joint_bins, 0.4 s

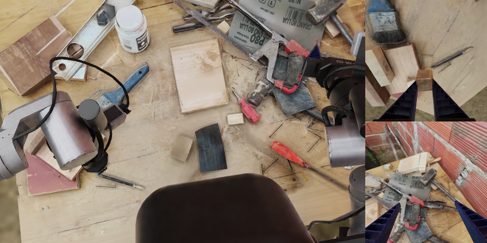R joints -2 -21 -14 -145 -9 89 -69, 394 -368 247, 78 -25 -57, -31 -95 -1, 103. L joints -54 60 -60 -119 66 87 75, 287 186 101, 0 -1 -100, -83 -56 0, 26. Camera 118 5 1117, 21 -3 -98, -16 -99 0

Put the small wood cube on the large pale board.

128 128 128 128 128 128 128 255 132 137 136 146 136 122 126 0
